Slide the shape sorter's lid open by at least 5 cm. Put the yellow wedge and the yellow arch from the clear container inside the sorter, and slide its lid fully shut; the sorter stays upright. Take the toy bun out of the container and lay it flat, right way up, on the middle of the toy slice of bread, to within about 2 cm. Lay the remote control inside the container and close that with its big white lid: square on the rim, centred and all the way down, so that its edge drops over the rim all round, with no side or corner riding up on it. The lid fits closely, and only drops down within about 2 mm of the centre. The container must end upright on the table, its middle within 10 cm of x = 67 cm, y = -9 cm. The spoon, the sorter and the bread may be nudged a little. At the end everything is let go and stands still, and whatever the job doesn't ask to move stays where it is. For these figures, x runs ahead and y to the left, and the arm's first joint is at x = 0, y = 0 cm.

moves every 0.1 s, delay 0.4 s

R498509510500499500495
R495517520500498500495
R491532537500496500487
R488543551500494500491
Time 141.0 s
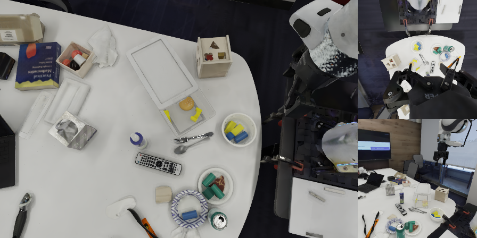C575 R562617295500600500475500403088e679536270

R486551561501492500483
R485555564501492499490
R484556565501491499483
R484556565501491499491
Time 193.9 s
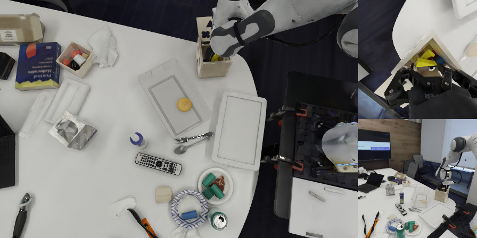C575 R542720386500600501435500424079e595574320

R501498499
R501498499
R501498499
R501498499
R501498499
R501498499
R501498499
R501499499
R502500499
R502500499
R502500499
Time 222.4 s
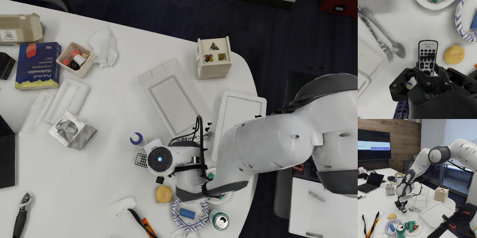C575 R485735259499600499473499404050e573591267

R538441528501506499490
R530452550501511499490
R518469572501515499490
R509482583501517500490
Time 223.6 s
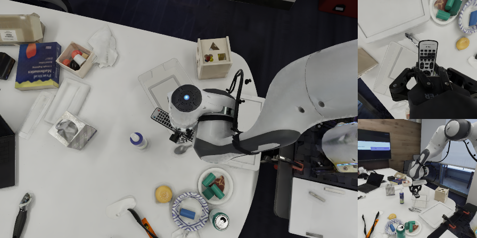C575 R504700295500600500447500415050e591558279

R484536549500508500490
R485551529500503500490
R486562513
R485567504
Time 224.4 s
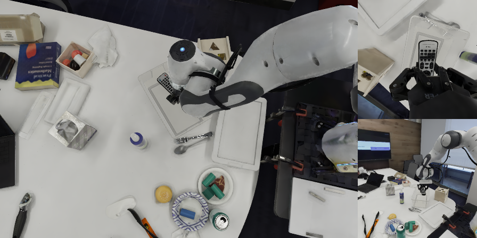C575 R503712329502600500428502431050e584570292

R485541507500498503490
R485532506500498503490
R485525505500498503490
R486522505500498503490
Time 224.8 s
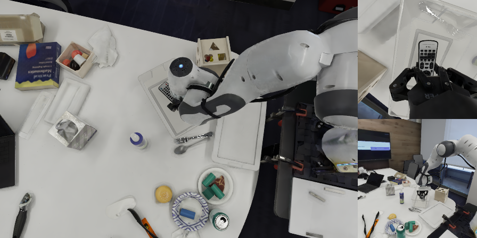C575 R503731328503600500428502431050e577583294

R487515504500498503490
R488510504500498503490
R488506504500498503490
R489503504500498503490
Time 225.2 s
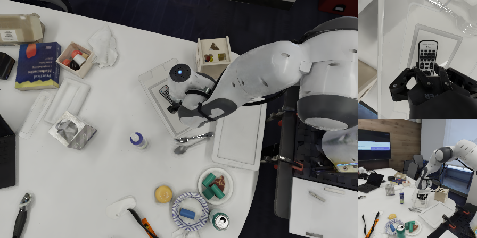C575 R503741328503600500428502431050e575591295

R490503503500498503490
R493503503
R495503502
R498502501
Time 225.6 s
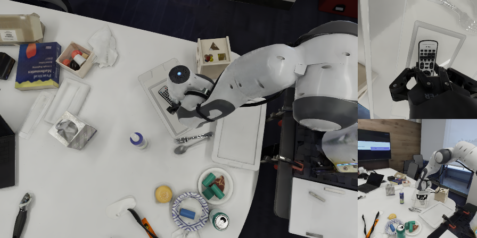C575 R502743328503600500428502431050e574594296

hold
hold
hold
hold
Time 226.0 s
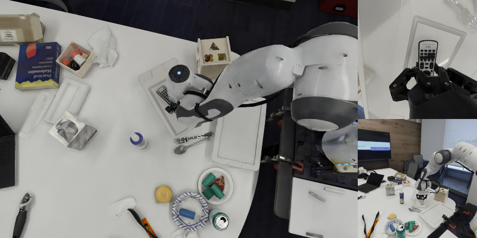C575 R500744329500600500429500430050e574595296

R501501500500500500514
R501501500500500500514
R501501500500500500514
R501501500500500499507
hold
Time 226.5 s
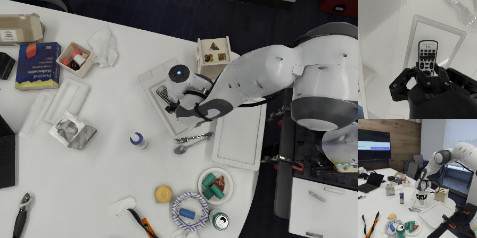C575 R499744329500600500429500429050e574595296

hold
hold
hold
hold
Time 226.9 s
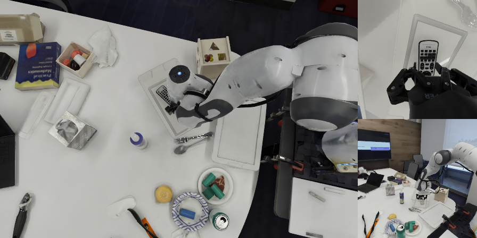C575 R499744329499600500429500429064e574596296

R501499499
hold
R501484500
R501469500
R502445500
R505425500
R511410498
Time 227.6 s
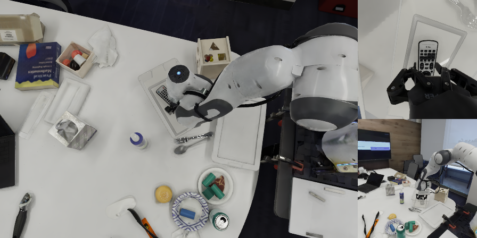C575 R499744329500600500429500429064e574595296

R516404496
R530411482501497498500
R543421471501494498500
R559447454501490498500
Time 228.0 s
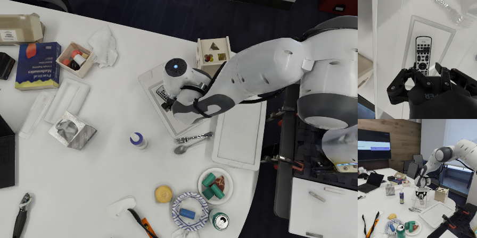C575 R496733330499600499429499430064e576588295

R571469442501487498500
R577485436502485499500
R577493434502484500500
R575494434502483501495
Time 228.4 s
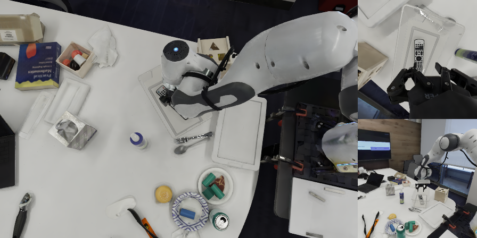C575 R497709326499600499431498428064e583571292

R573492436502483501495
R572490437502483502495
R570489438501483502500
R570489438501483503500
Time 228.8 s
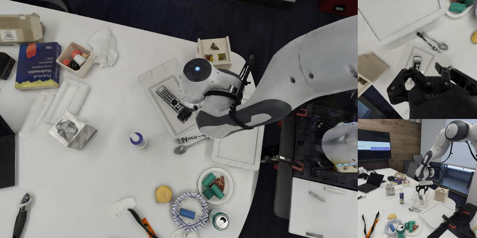C575 R514706308502600498441499419063e592558285

R569489439501483503500
R568490440501483503500
R567490440501484503500
R557502449501487503500
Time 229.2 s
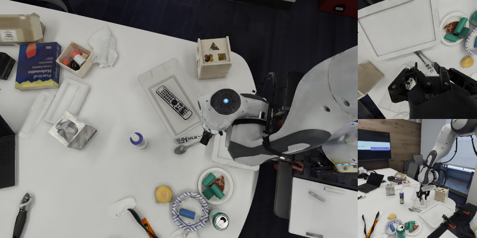C575 R532707288503600499455500411057e599550278

R547513459501491503500
R531528476500495503500
R519541489500498503500
R510543497
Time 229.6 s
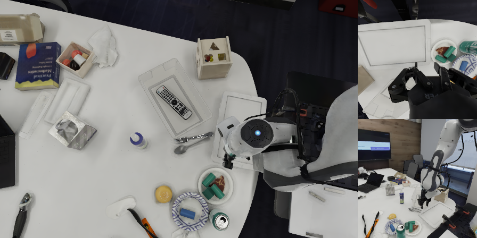C575 R549707269503600499472500404057e604546272

R505541500
R500534499
R497528497
R497523496
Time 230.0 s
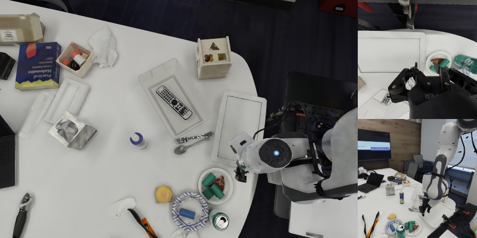C575 R558714261501600500479500402057e602549267

R498520496
R498513496
R499507497
R499502497
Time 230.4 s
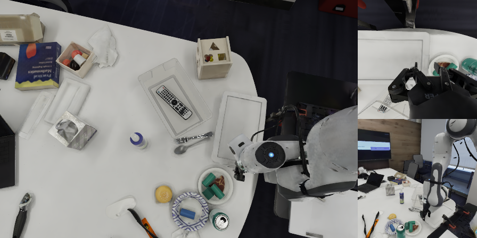C575 R559724262502600501479501402057e593556266

R499499497
R499499497
R500499497
R501499497
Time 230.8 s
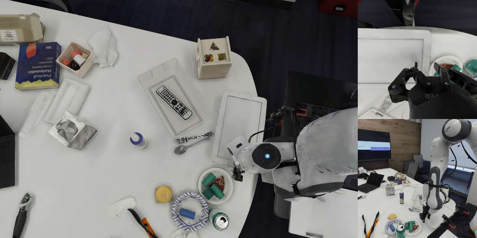C575 R559729261502600501479501402057e589561265

R503499498
R503499499
R504499499
R503499500
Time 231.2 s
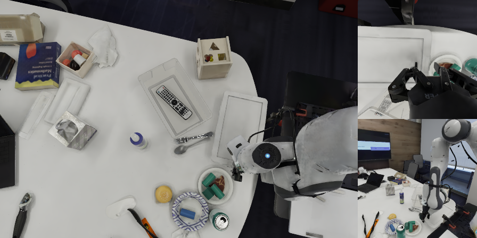C575 R558729261501600500479500402057e588561266

R502499500
hold
hold
hold
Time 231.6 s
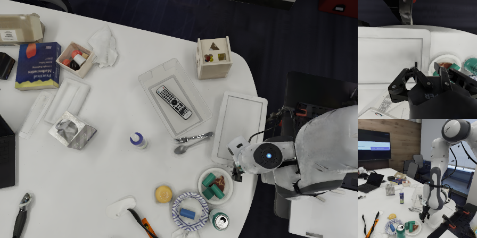C575 R558729261500600500478500402057e588562266

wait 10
R501499501500500500460
R501499501500500500460
R500499500500500500460
R499499500500500500460
R499499500500500500465
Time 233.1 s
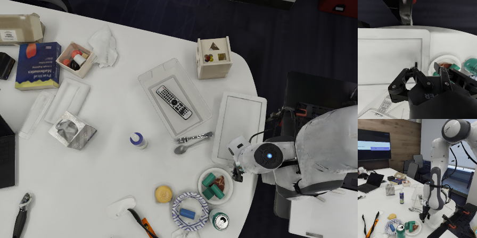C575 R559729261500600500478500402056e588562266

R499500500500500500473
R500500500500500500474
R500500500500500500474
hold
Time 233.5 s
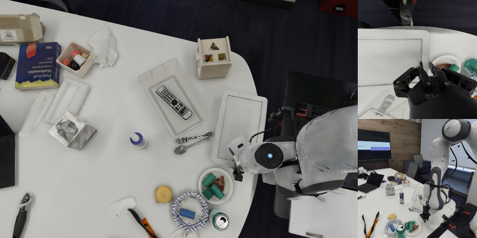C575 R559729261500600500478500402027e588561266

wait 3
R498487500
R495473501
R494458501
R494447502
R489441504
R484438506
R475442512501497500490
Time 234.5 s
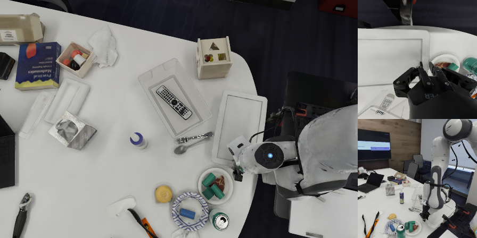C575 R558726260500600499478499402027e591559266

R467446518501494500490
R456463533501484500490
R446478545500475500490
R439491556500470499490
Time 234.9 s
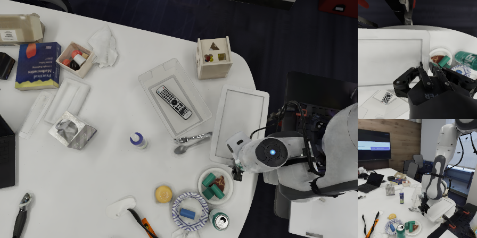C575 R554713261500600499477499403027e601549268

R435500559500467499490
R433506556500466499490
R431510553500465499490
R430513550499465498490
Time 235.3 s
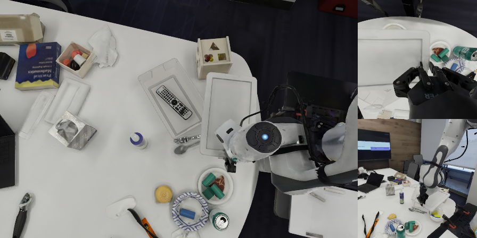C575 R544699268499600500487500401027e611542273

R430514549499465499490
R441527537499472499490
R452539526499479499490
R468545511499487499490
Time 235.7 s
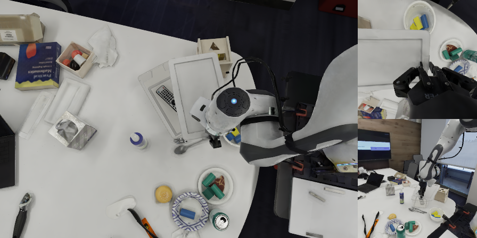C575 R526696290499600501522501402027e605546282

R478546501498491499490
R483534497498494500490
R484522497499495501490
R485512498499496502490
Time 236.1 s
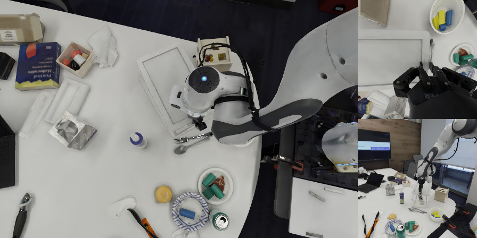C575 R513700303500600501545501410027e597553289

R486508498499497503490
R487507498499497503490
R488508498499497502490
R490508498499497502490
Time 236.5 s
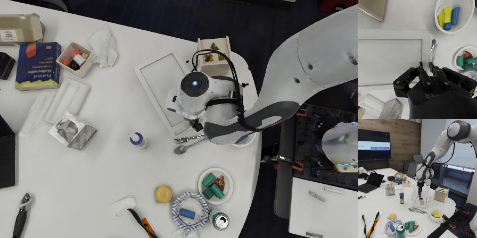C575 R512708303502600501548499412027e591559291

R493507499
R496505500
R498502500
hold
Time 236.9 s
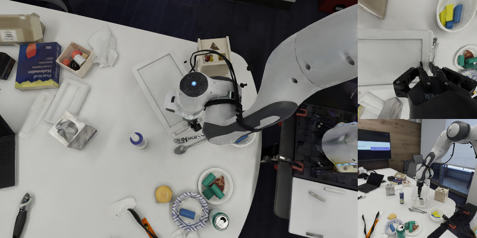C575 R510708303501600500549500413027e591560291

R500498500
R501498500
R502498500
R502498500
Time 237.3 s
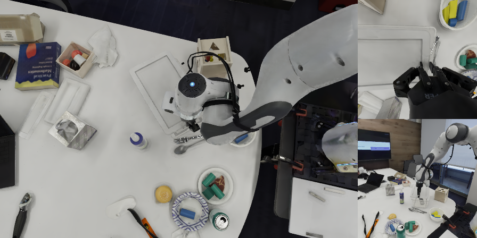C575 R508710303500600500550500414027e589562292

R502498500
R502498500
R502498500
R502498500
R502498500
R502498500
R502498500
R502498500
R502498500
R502499500
R503499499
R503500499
R503500499
hold
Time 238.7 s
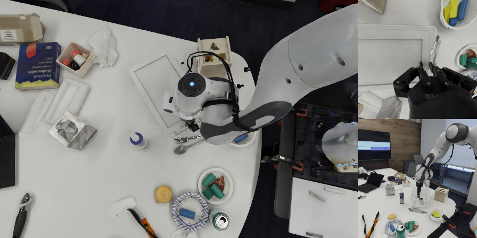C575 R507710303499600500551500414027e589562292

hold
hold
hold
hold
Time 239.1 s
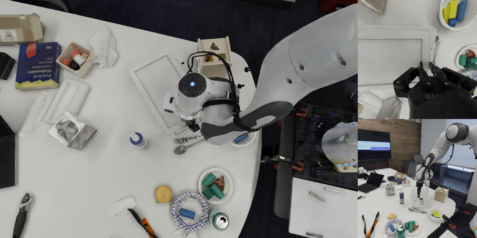C575 R508710303500600500551500414027e590562292

R503499499499501498490
R506498497499501496490
R508497495498501495490
R508496494497501495490
R507496493496501494490
R507496493496502494490
R506496493496502495490
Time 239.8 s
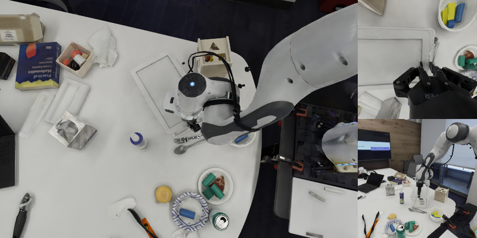C575 R510709302502600499551499414027e590561292

R504497493496502495490
R501498494496501497490
R498499496497501498490
R496503497497501499490
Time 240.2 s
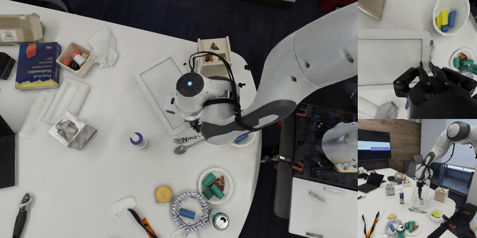C575 R513708301508600498550494414027e591560292

R495506497497501499490
R496507495497501500490
R497507493
R497509492
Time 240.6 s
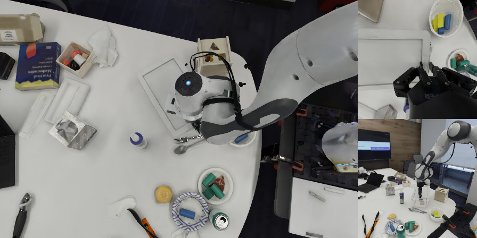C575 R515708300511599497550492414027e591560292

R498511492499501501490
R498514494
R497516495501501502490
R496517496501501502490
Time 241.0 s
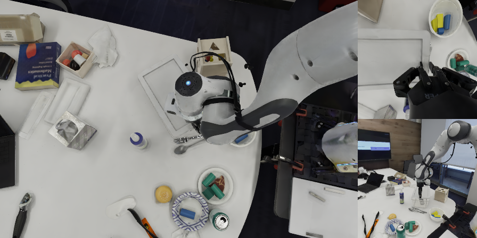C575 R516708300511599496550491414027e591560292

R496518498502501502490
R498516500502502502490
R500515502
R500517502500502503490
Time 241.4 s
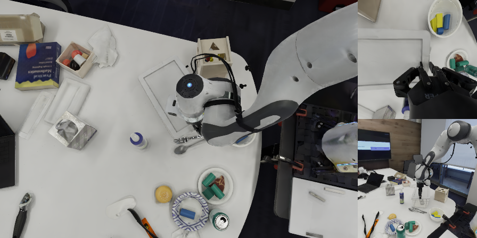C575 R516709299511599496550491414027e591560292

R500518502499502504490
R499520502498502505490
R498520502497502506490
R498517502497501504490
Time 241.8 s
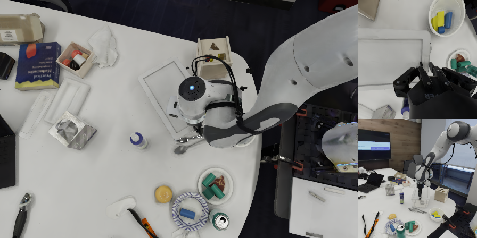C575 R516710298509600497551492414027e591560292

R498514501497501503490
R498512500497501502490
R498511500
R497511500
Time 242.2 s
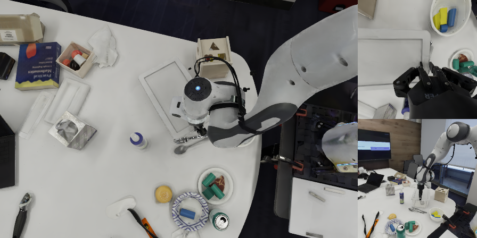C575 R517713299505600496550494414027e590561293

R497511499
R498510499
R498509499
R499508499
